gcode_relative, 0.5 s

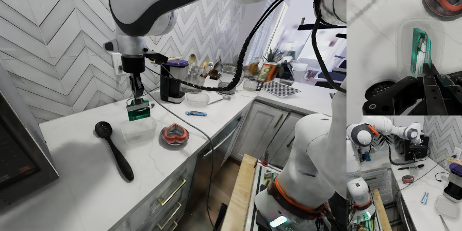R 577 138 183, -1 -1 -100, -89 46 0, 2. Camera 209 431 408, 47 -70 -53, -81 -59 6

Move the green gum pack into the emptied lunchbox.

G91 G1 X-1.2 Y-13.4 Z3.0 A0.0 B0.0 C0.0 S0.0
